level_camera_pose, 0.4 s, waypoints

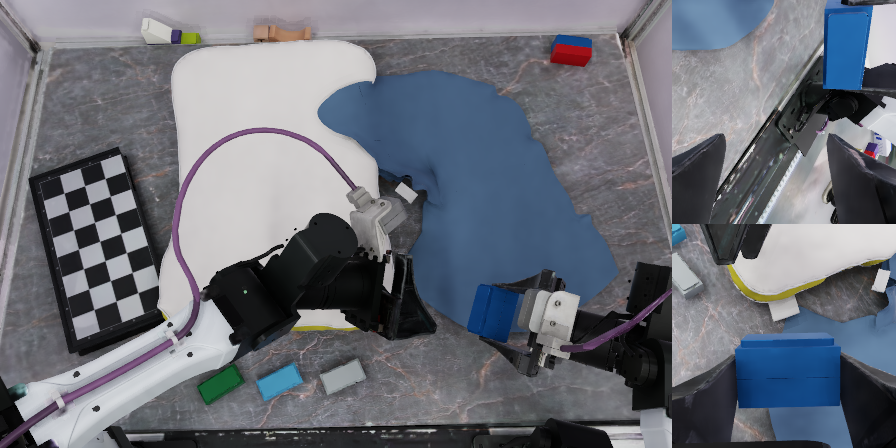R 187 691 128, -85 39 35, 28 -22 93, 63. L 88 706 130, 85 52 10, 51 -75 -42, 67. Camera 884, -1 94 34, 100 1 0
R547673282415539535528478593063 L522676282585552510551425458067

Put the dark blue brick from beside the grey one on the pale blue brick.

R547673282415539535528478593023 L530667286593532516536412469067
